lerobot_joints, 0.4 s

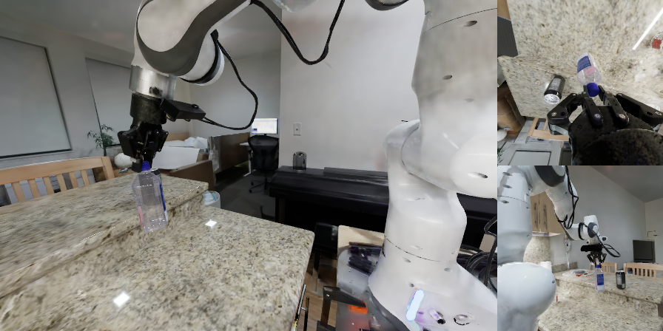R joints 10 -1 5 -122 1 140 0, 596 166 170, 30 8 -95, -28 96 -1, 31. Camera 167 443 271, 43 -87 -24, -90 -43 -2
{"j1.pos": 10.0, "j2.pos": -1.1, "j3.pos": 5.5, "j4.pos": -121.9, "j5.pos": 0.6, "j6.pos": 139.9, "j7.pos": 0.1, "grip.pos": 35}

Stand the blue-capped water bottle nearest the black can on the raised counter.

{"j1.pos": 10.0, "j2.pos": 9.9, "j3.pos": 5.4, "j4.pos": -100.7, "j5.pos": -0.4, "j6.pos": 131.3, "j7.pos": 0.1, "grip.pos": 0}
